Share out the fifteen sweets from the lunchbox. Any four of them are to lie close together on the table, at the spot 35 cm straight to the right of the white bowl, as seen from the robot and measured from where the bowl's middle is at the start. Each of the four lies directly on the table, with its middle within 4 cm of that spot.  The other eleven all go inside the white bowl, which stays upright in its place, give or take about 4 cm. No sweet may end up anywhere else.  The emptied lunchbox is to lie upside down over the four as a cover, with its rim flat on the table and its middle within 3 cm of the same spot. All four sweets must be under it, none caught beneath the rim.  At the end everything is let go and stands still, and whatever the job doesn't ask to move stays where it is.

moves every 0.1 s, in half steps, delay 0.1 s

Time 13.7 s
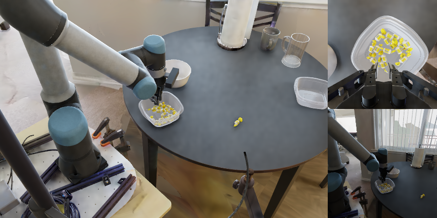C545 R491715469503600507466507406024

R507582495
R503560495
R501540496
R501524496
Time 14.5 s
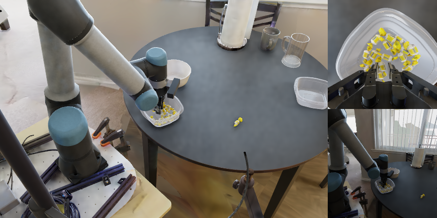C545 R491726469502600506468507406024

R495504491
R495502491
R495502491
R497500492
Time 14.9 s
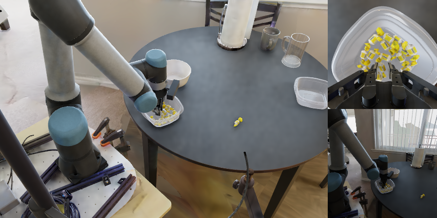C545 R491727468502600506468507406024

R497500494
R497500496
hold
R498498498500502500476
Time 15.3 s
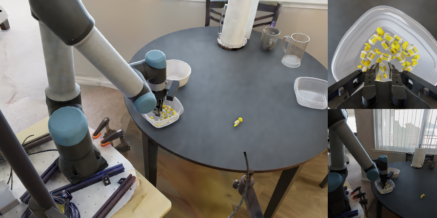C545 R491727467503600506468507406024

R498498498500502500476
R498498498500500500476
hold
R496492499500500502485
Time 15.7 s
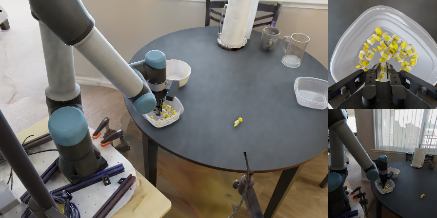C545 R491727467503600506467507406012

R491488495500500502488
R489484496500500502489
R491484495500500502489
R494486499500500500489
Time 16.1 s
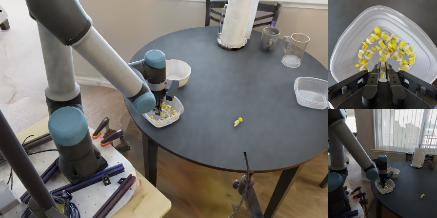C545 R490726466502600506467507406011

R496488501
R498492500
R500492502
R500494502
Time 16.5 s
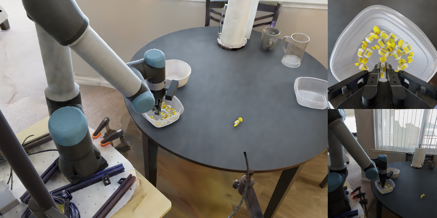C545 R490726466502600506467506406011

R500484502
R500474502
R500450502498500500490
R502428502494500503490
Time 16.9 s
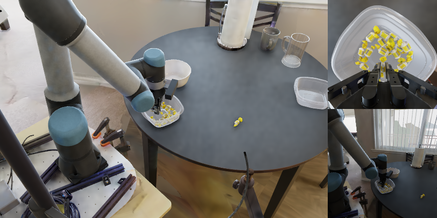C545 R489724466502600506467506406011

R503406504492500503490
R505390503488500504490
R505400503490500503490
R504416501492500501490
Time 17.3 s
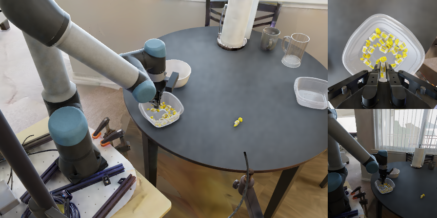C545 R489713466500600502467502406011

R504442501
R504464501
R504478501
R505488503
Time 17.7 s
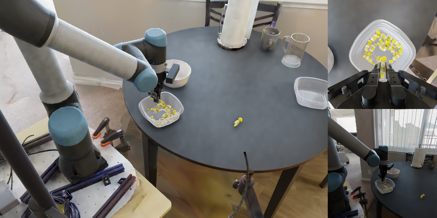C545 R489706466500600500467500406011

R505494503
R502498502
hold
hold
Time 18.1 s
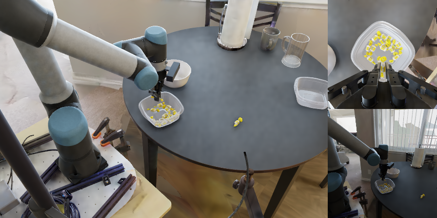C545 R490705466500600500467500406011

hold
hold
hold
R498504500
R498504498
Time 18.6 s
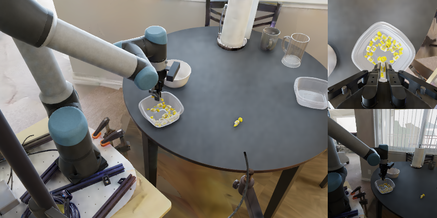C545 R490705466501600500467501406011

R498504498
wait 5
R514500500500494500490
R528500500500488500490
R571500499500472500490
R611498499500456500490
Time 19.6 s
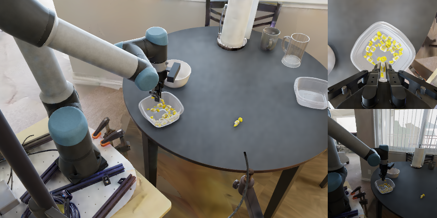C545 R491706466500600500470500405011

R654498499500440500490
R686500496500428500490
R706500495500420500490
R716500495500414500490
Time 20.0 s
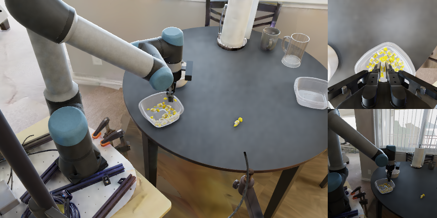C545 R510706466499600500495500400011

R722502494500412500490
R724502494500412500490
R724502494500410500490
R724504494500410500490
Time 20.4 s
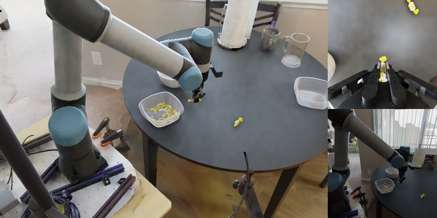C545 R536707465499600500532500405011

R703538493500416500490
R681574494500422500490
R631600494500442500490
R584618495500458500490
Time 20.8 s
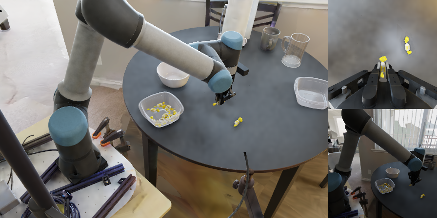C545 R559712464499600500562501421011

R548606497500476498490
R526588498500486498490
R514558500500494498490
R508536501
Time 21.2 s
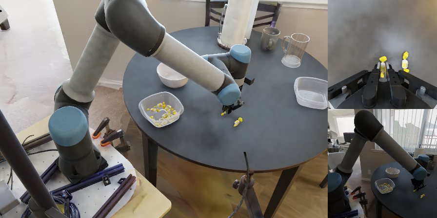C545 R564725464499600499570500428011

R504518501500498500514
R502506500500500500512
R502500500500500500512
R502498500500500500512
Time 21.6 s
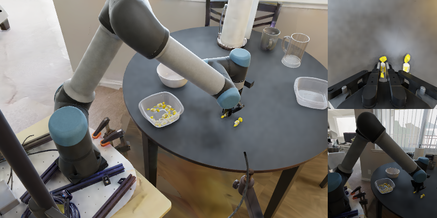C545 R565727464499600499570500429013

R502498500500500500507
hold
hold
hold
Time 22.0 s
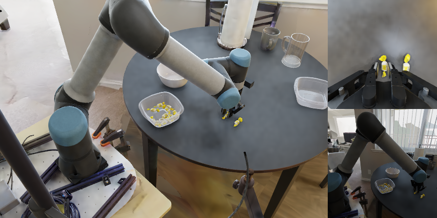C545 R565727464499600499570500429022

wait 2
R496484501
R490468502500498498500
R464428502500494498500
R439392501500490498500
R389390503499470494510
R347396505497452492510
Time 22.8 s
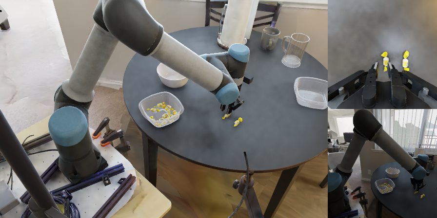C545 R562720464499600499571500430022

R309428505497438490510
R285456507496428488510
R270480505496424486500
R264496506496422486500
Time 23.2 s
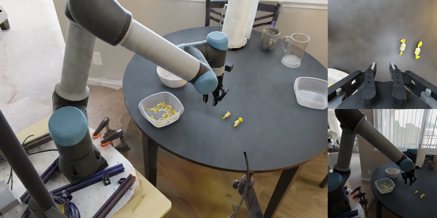C545 R538709465504600499587496451032

R270508505494424487500
R278516504494426487500
R318518502496438488500
R354518500497452490500
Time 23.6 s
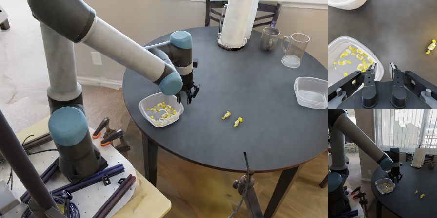C545 R511710466510600499598490481032

R403512501497468494500
R441508499499480496500
R467504499500490498500
R482502499
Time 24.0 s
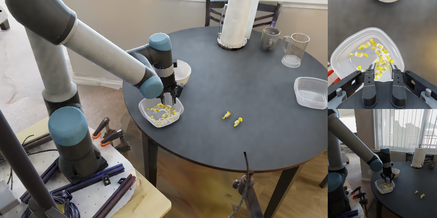C545 R501712466512599499599488494032

R490502500
R492500501
R494500501
hold
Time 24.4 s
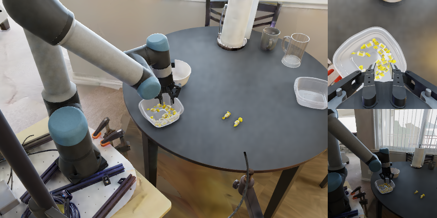C545 R500712466512599500599488495032

hold
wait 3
R503514508
R502526516500502500500
R503558518
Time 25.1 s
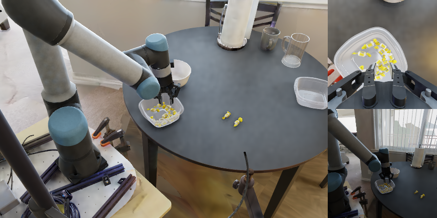C545 R499712466513599500599487495032

R503586518498504500500
R502590512
R501588508
R499564504
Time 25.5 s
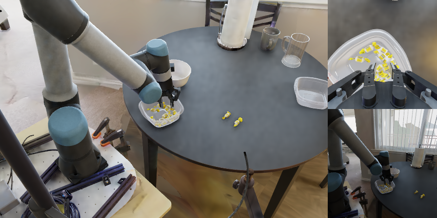C545 R500721468513599499599487493032

R498544500
R498526500
R498516498
R492510499
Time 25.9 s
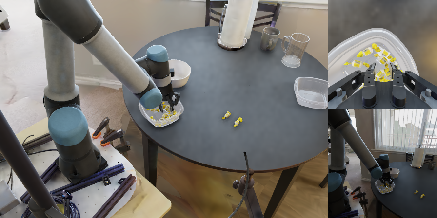C545 R500726468513599499599487493032

R486508500
R480506499501492504500
R475504498501484506500
R473502494501476508500
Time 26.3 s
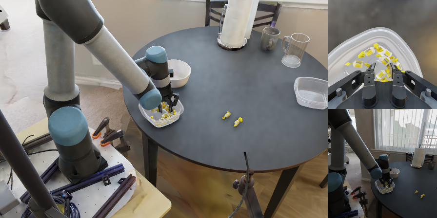C545 R498727468512599499599488494032

R472500492500470512500
R479498493500476510500
R487498494499484508500
R493482495501490504500
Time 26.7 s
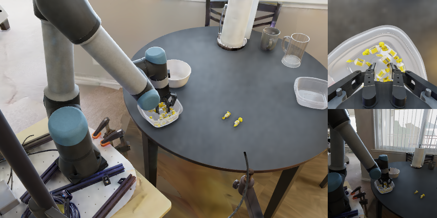C545 R495727468508600500600492504032

R497468496
R499434482501514506493
R499406470502532510493
R500402464500540512493
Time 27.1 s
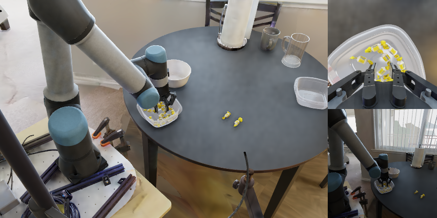C545 R494724467506600500600494506032

R502410461500542514490
R504434471502532510500
R503456481501520506500
R504474489500512502500
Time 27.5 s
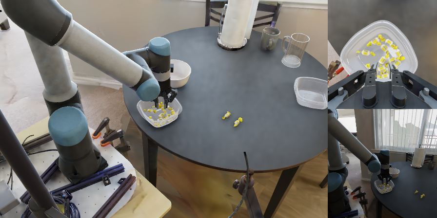C545 R494714463501600500599499490024

R505484495
R506490497
R506492499
R504494499
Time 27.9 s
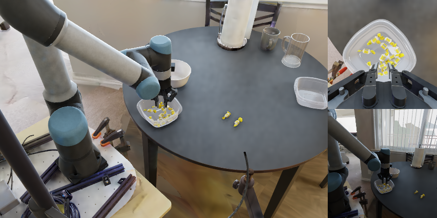C545 R494712462500600500599500486022

R504496499
hold
hold
hold
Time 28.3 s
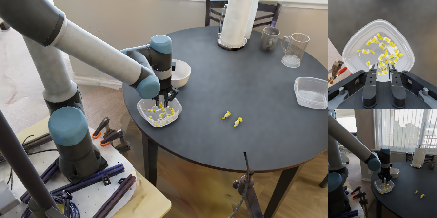C545 R494711462500600500599500486022

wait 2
R501506508500490498506
R502510516501482496506
R505524536500462490506
R510536553500442484506
R508564551500446486500
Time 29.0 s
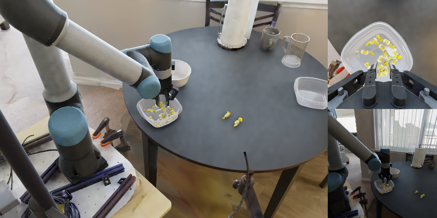C545 R496712464504600500600496496028

R505588544500454488500
R500592528499470494500
R497588517499482496500
R493566507500490500500
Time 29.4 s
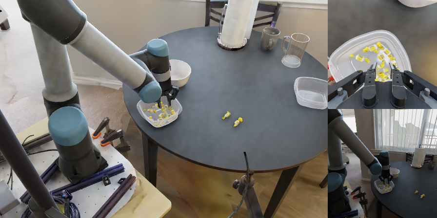C545 R497721469509600502599491514028

R492544503
R492528501
R492518499
R488512500499494504500
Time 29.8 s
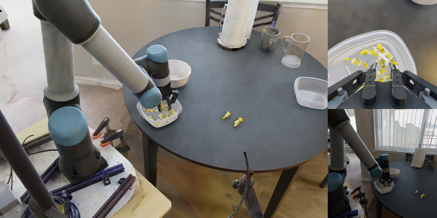C545 R497726470509600502598491515028

R484508498499488504500
R482506499497478507500
R480506501497470509500
R481504505497466509500
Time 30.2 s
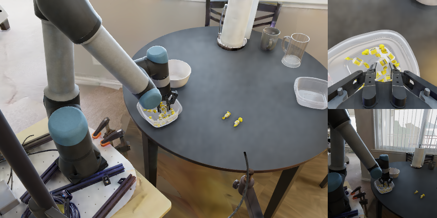C545 R496727470508600502598492520028

R481502509497466509500
R487500510499474506500
R491500507499482504500
R495500507500490502500
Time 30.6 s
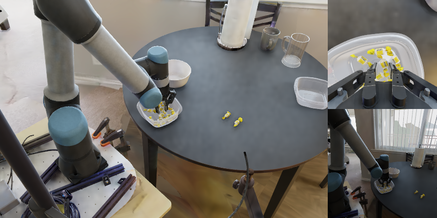C545 R494727470504600501594496533028

R499500504
R498500502500498500472
R500500502500498500472
R500500502500500500472
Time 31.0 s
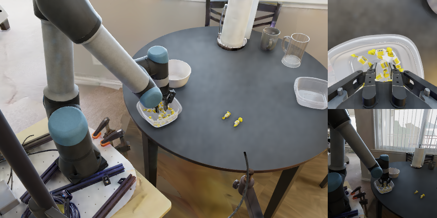C545 R494727471503600501593496536028

hold
R500500502500500500484
R500500500500500500485
R500500500500500500485
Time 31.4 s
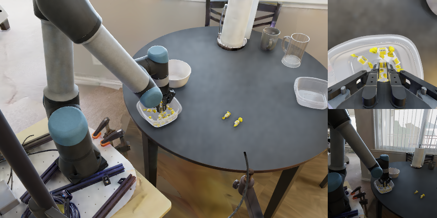C545 R494727471503600501593496536015

R500500500500500500485
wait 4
R500490500
R500480500
R500454500498500502490
R500428500
R500406500499500504490
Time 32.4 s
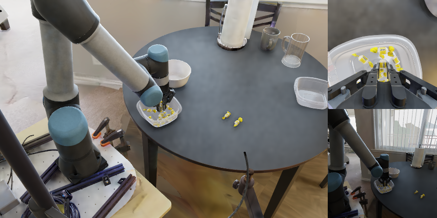C545 R493725471503600501593497536015

R500390500499500504490
R500400500
R500414500499500504490
R502440500
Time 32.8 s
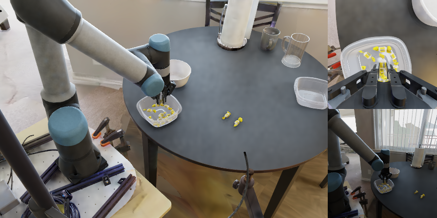C545 R493713471501600500593499536015

R502462500
R502478500
R502488500
R502492500
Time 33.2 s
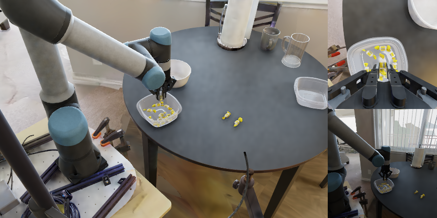C545 R493709471499600500593501536015

R502494500
hold
hold
hold
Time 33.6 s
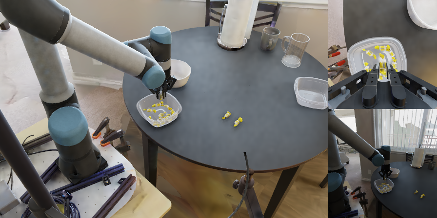C545 R493708471500600500593500536015

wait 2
R514502496500506500490
R525502492500512500490
R562504482500528500490
R595504475500544500490
R634504465500562500490
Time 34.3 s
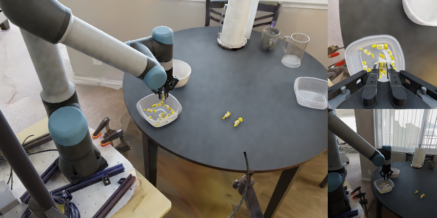C545 R497708470500600500595500531015

R663504457500574500490
R685506451500584500490
R694506448500588502490
R700506445500590502490
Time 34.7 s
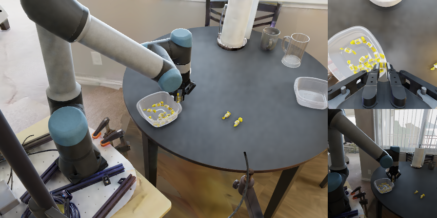C545 R518708465501600500600499498015

R702506445500592502490
R702508445500592502490
R702508445500592502490
R686538449500588502490
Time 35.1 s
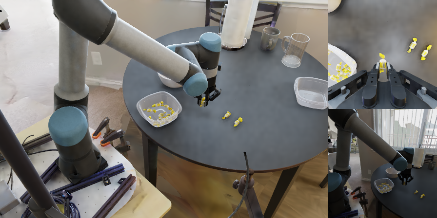C545 R543708458500600500592500461015

R669568454500584502490
R624594465500566502490
R581610475500548502490
R547602487498530500490
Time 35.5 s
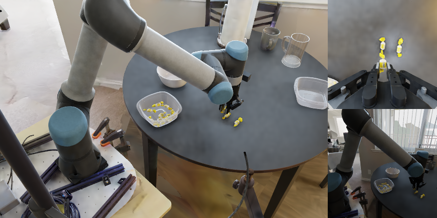C545 R560714454500600501577500436015

R521588493498516500490
R510562497498508500490
R504542497
R498524498500502502514
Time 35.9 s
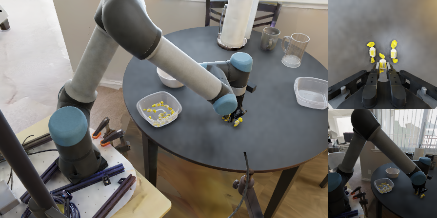C545 R565724453501600500570499429015

R496514499500500502506
R494510499500500502506
R494508499500500502506
R494508499
